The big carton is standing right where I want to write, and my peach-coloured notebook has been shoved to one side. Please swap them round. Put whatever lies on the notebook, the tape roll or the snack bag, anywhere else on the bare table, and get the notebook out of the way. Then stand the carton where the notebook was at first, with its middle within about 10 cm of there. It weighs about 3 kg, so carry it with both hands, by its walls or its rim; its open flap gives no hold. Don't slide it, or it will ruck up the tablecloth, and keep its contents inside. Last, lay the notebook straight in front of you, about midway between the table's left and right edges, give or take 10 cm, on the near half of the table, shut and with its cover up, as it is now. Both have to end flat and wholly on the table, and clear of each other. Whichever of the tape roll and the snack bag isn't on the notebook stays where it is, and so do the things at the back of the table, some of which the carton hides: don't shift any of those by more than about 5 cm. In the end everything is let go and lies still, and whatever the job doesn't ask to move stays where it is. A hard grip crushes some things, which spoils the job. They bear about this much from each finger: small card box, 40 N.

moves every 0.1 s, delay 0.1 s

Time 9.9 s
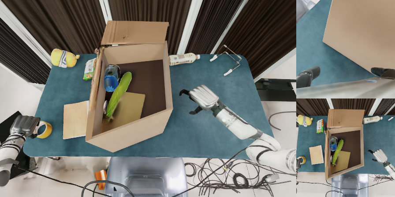C564 R543649318445583501451467581081e603572239 L363677296494600501490498600040e387572233

R502460510513495487493 L533457516501511505506
R498460511513495488495 L533457515501511505507
R496460511513494488500 L534458514501511504506
R493460512512494488500 L533458514501511504507
R491461514513494487500 L534458515501511505506
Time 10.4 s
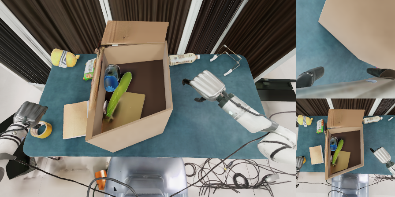C564 R543629323464592516436463567070e600558235 L380656303487599504511497599045e394554231

R487462515513494488500 L535457516501511505507
R485464515512495488500 L535457515501511504506
R486471513511495489500 L529463513501510504507
R486478510509496492500 L525470510501508503506
R488483509508496492500 L524473509501507503505
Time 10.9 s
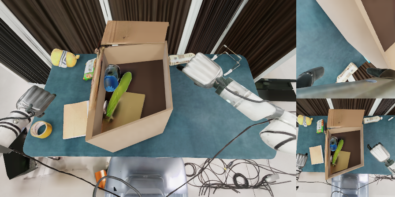C564 R537612330481592533422465553070e596551234 L396636310480598509529497596051e402540225

R492489505505498496500 L515483506501505502500
R491491505505498495500 L515483506500505502506
R488492506506497493500 L519478507500506503506
R484490507508495492500 L524470511501508503505
R490495503504497496500 L514482506500505502500
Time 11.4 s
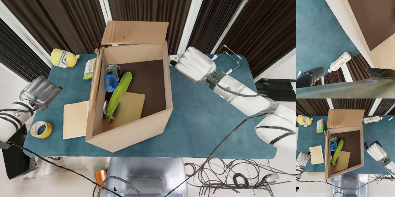C564 R532607334491590544416470544070e593550236 L406625313477597512539498592054e405535220

R488498503504497495500 L514483506501505503506
R484499505507496492500 L520479506501507503506
R481500504507495493500 L524474509502508503505
R481501504506495493500 L524475508501509505506
R481503505507495492500 L527477508501509505506
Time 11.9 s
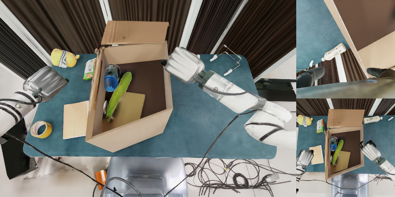C564 R525606336499585553409477535070e591551240 L416615317474595516550499587057e407533216

R484503503505497494500 L520481506502508504500
R490504501502498496500 L523484504502508504500
R492502501502498497500 L525484505502510507500
R496502501 L533487504503512507500
L534491503504513508500
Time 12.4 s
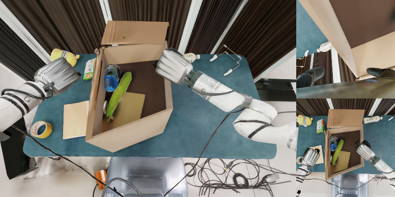C564 R519606338504580560406483529070e588552243 L429606320469592524563501577059e408532215

L533499500504513508500
L531501499504512506500
L523503498502508503500
L518501499502506503500
L515502499502506504500
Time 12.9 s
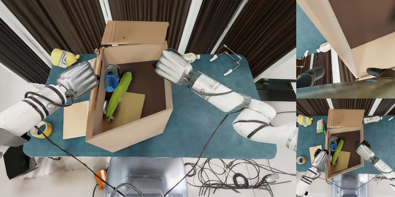C564 R519607338504580560406483529070e588552243 L443605320464586537577505563059e410531218

L515502498502505503500
L511502499501504502500
L510502499500503501500
L506500500501503502500
L506501499501502501500
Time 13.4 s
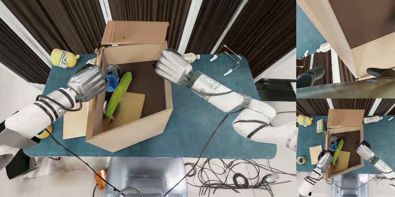C564 R519607338504580560406483529069e588552243 L449606319463583542582508557059e412530219

L507501499501503501500
L507501499501503501500
L506500500501503502500
L504501500
hold
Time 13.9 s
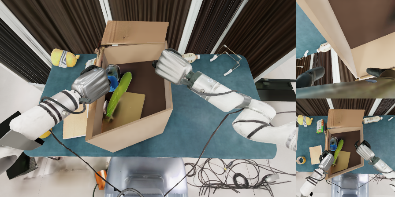C564 R519607338504580560406483529069e588552243 L451607319463582544584509554059e412530220

hold
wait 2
R500506500500500500494 L501506500500500500496
R500513500500500500494 L500513500
R501523499499500500488 L500523499500499499492
R501529499499501500490 L500527499500499499493
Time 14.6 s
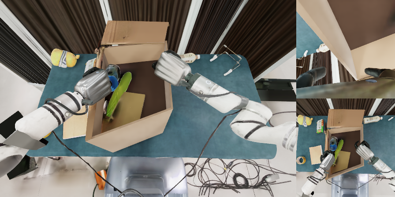C564 R518610338504579561406483528061e588554245 L452610319463581545584509553058e414531223

R501526499499501501492 L500525498499499499493
R501521499498500501495 L499518500500500500495
R501510500499500500480 L498510500500499500480
R501503500500500500480 L498504500499499500480
R501500500500500500480 L499500500500500499480
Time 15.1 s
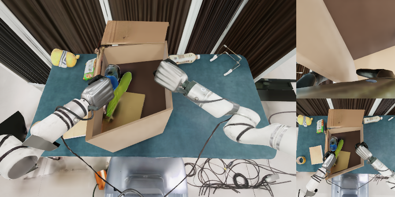C564 R519619338504580560406483529032e588559248 L452619319463581545584509554032e416533230

R501501500500500500483 L499499500500500500483
R501501500500500500487 L499500500500500500488
R500500500500500500493 L499500500500500500493
L499500500500499500495
L499500500500499500495
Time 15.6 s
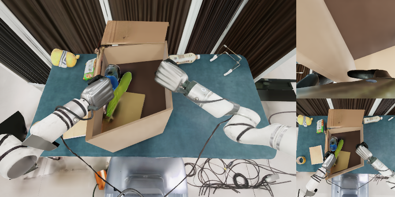C564 R519619338504580560406483529007e588559248 L452619319463581545584509554013e416533230

hold
R500495500 L499495500
R500491500 L500491500
R500479501 L500479501
R500468502 L499467504
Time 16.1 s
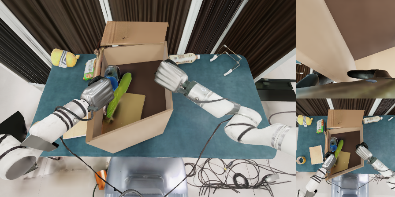C564 R519619337505582558405485529007e588558247 L452619317462583542584511554013e416532228

R500458505503500501497 L498459509504500500493
R500452508506500502497 L499454512506501500493
R499459508506500501497 L498461512507500500493
R499469506505500501497 L497471510506500501493
R499479505504500501497 L498481508504500500493
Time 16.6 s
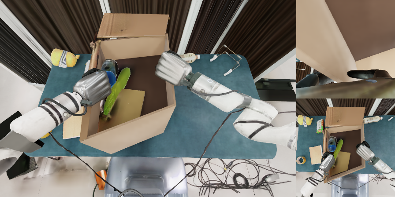C564 R519608336505582556405486529007e588551243 L452607316463583541584511554013e412530219

R499483505504500502497 L498486508504500500493
R499484505504500502497 L498487509505500500493
R499483505504500502497 L498487509505500500493
R499484505504500502497 L499487508504500499493
R499484505504500502497 L499487508504500499493
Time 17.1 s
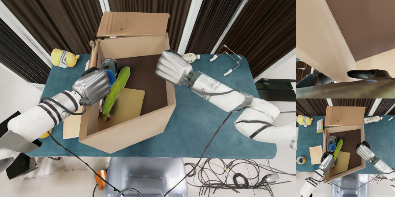C564 R519607336505582556405486529007e588551242 L452607316463583541584511553013e412530219

R499484505504500502497 L498487508504500500493
R499486504503500502497 L498488507504500500493
R499491502 L499493504
R499494501 L499495503
R499495501 L499496503
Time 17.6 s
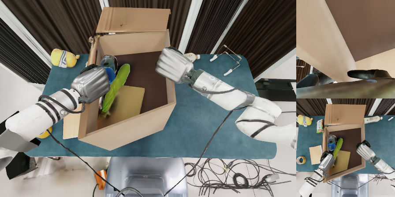C564 R519605337504581558406484529007e588550242 L452604318463582544584510553013e412530218

R499495501 L499496502
R499495501 L499496502
R503495501 L503496503
R507495501 L507497503
R516496502 L516498502
R522496502 L523498501
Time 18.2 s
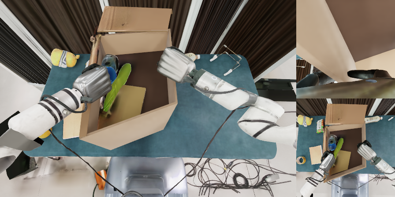C564 R521605337504582558406484529007e589550241 L454604318462581544584510553013e414529219

R530496502 L530499501
R534496502 L534499501
R535496503 L536499502
R535497503 L536499502
R535496502 L535498502
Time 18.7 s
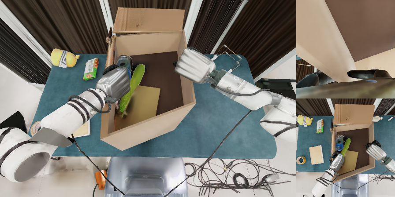C564 R536605337503581558406484529007e592550237 L469605318462582544584510554013e429526223

R535496502 L535497503
R535497502 L535498503
R534498502 L534499503
R531501502 L530502503
R528503502 L527504503
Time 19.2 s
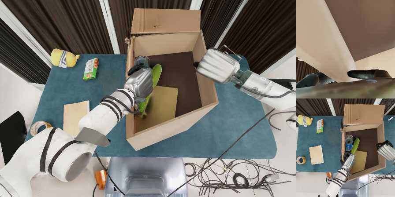C564 R554606337504581559405484528007e595551235 L486605318463582544584510554013e446525224

R520511502 L520511502
R514516502 L514516502
R507511501 L506510502
R503510501 L502510502
R502511502 L501511503
